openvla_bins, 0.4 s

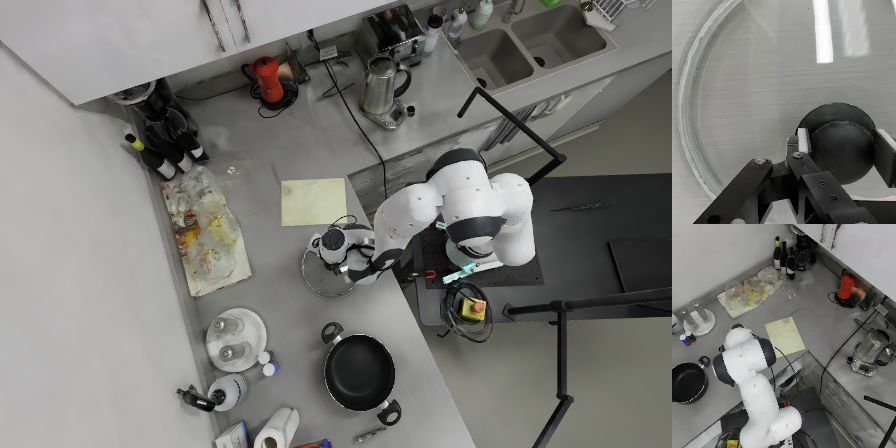R -12 151 1281, 0 31 95, 31 90 -29, 45. Camera 1322, 0 -31 -95

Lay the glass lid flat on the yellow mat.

128 128 126 128 128 128 14
